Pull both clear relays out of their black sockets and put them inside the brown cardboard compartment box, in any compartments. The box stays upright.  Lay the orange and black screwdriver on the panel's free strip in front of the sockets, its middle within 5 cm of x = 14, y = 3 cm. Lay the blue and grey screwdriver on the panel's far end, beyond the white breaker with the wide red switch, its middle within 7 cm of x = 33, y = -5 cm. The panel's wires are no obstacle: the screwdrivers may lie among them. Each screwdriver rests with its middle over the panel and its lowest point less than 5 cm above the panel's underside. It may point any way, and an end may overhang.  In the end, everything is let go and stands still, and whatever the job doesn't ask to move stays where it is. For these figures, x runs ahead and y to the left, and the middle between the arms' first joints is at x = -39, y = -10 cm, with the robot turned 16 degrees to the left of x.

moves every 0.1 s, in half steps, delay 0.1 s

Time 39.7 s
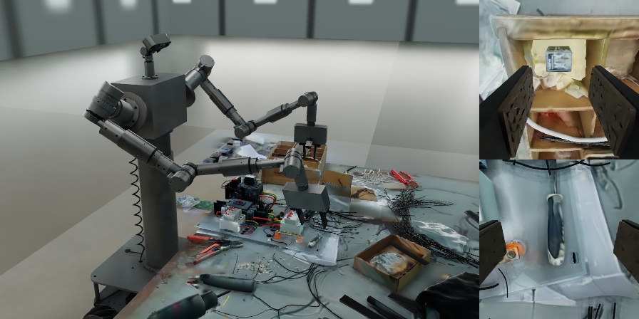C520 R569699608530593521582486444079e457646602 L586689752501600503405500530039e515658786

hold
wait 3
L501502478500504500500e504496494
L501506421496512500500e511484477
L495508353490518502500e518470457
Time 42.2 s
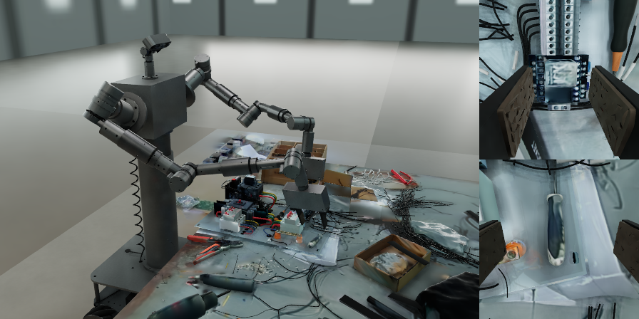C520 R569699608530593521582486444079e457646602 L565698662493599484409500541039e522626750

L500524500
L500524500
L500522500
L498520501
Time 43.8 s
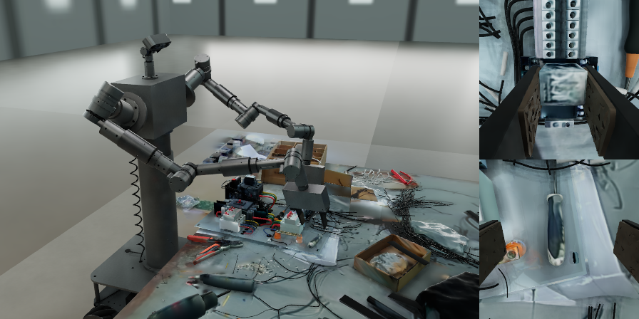C520 R569699608530593521582486444079e457646602 L565706662493599484409500541026e520627749

L500478500500500500504
L500474500
L500474500
L498476501
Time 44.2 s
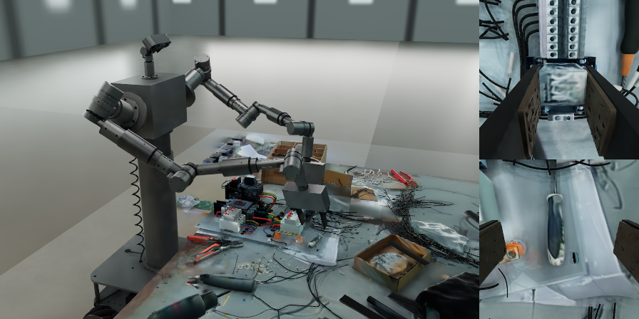C520 R569699608530593521582486444079e457646602 L565702661494599484409501541026e521626749

L500474500
L500474500
L500474500
L500486500
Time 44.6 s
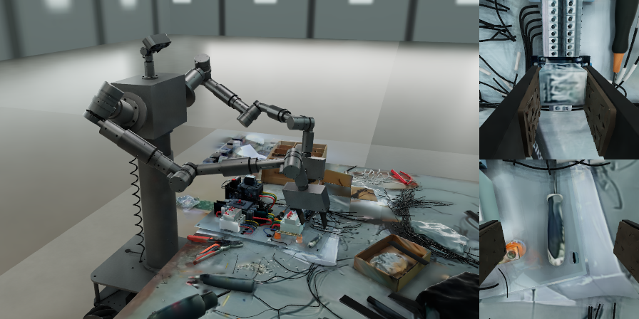C520 R569699608530593521582486444079e457646602 L565697661494599484409501541026e522625750

L500496500
hold
hold
L497500503e501502502
L491500512501504502500e502514510
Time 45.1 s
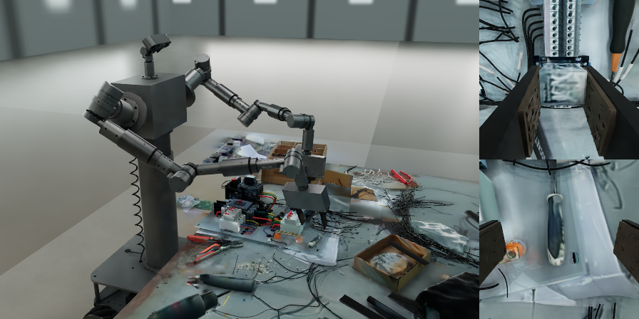C520 R569699608530593521582486444079e457646602 L565696661494598484409501541026e522626751

L483500523500510504500e499528520
L481500535498512507500e498542530
L484496550498512505500e496554542
L491492567497512503500e493562551
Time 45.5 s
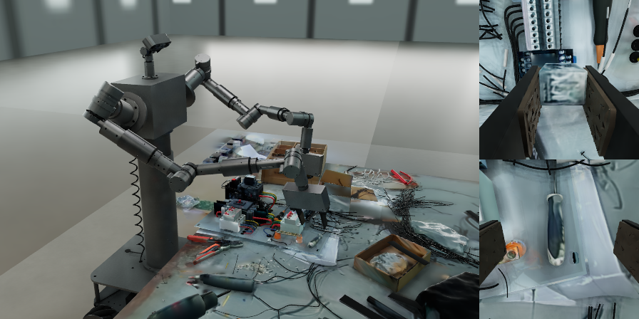C520 R569699608530593521582486444079e457646602 L562694667490598484412499548026e522632755

L501490589495508504500e488570560
L513486610495504504500e481572564
L520484631496500501500e476572568
L527484650497494499500e469570571
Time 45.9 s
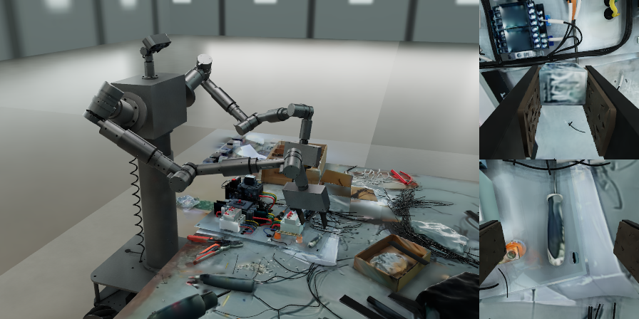C520 R569699608530593521582486444079e457646602 L563691686487597481415499553026e519646767

L529488671499488498500e463568573
L522492682501484497500e460562572
L514494684503480497500e456556567
L504496680506478498500e458546560
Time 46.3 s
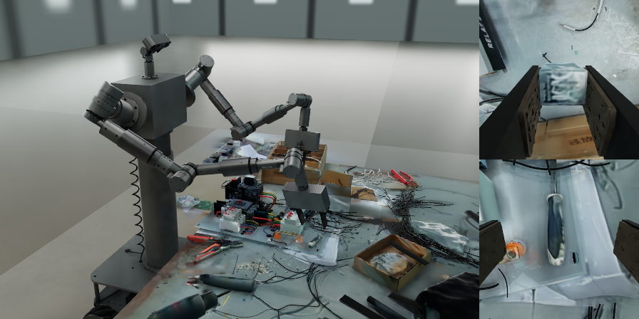C520 R569699608530593521582486444079e457646602 L569687722491598480411501545026e512659782

L494498664506480498500e462538552
L487498639506482500500e467530544
L485498604504486500500e476520532
L490500559502492499500e483512519
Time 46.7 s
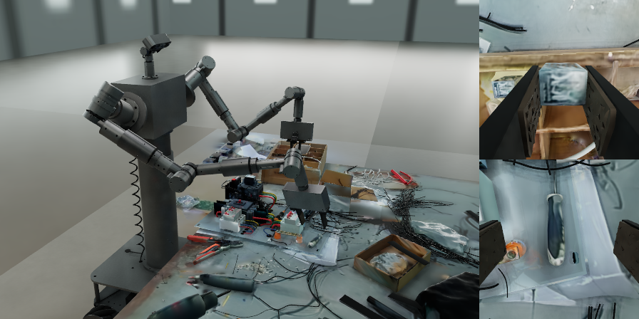C520 R569699608530593521582486444079e457646602 L568686754495598483405501532026e505666792

L496502523e494504507
L500502504
hold
hold
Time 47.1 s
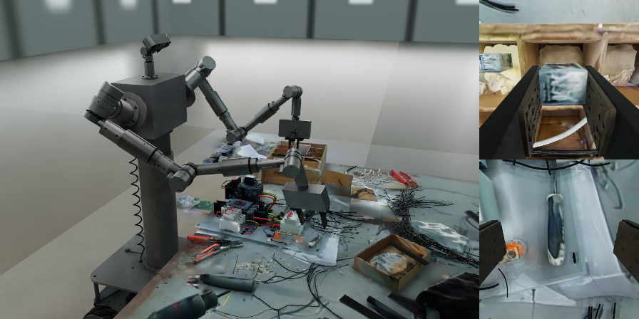C520 R569699608530593521582486444079e457646602 L567686759496598483405501530026e503667794

hold
L496510501
L495520504500498500500
L497524503
L500526500
L500526500
